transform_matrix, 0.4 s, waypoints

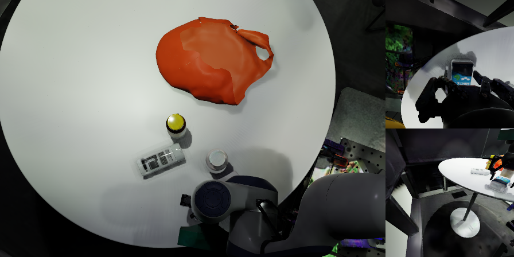R 440 139 26, -1 0 -100, 99 15 -1, 79. Camera 451 212 1494, 7 -17 -98, -94 -35 0
matrix: -0.154 0.988 -0.007 0.440 0.988 0.154 -0.004 0.139 -0.002 -0.008 -1.000 0.026; gripper: 0.079

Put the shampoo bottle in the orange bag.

matrix: -0.032 0.999 -0.013 0.464 0.999 0.031 -0.022 0.133 -0.021 -0.013 -1.000 0.103; gripper: 0.078
